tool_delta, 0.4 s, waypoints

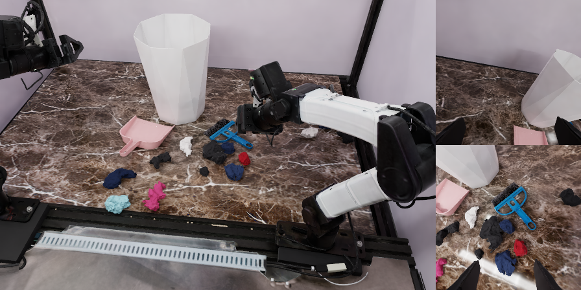R 79 616 722, -31 74 59, 95 24 19, 59. L -408 487 878, 35 31 88, 90 -35 -24, 95. Camera 767, 0 69 72, 100 0 0

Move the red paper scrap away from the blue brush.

R451510546467463501499 L500500500
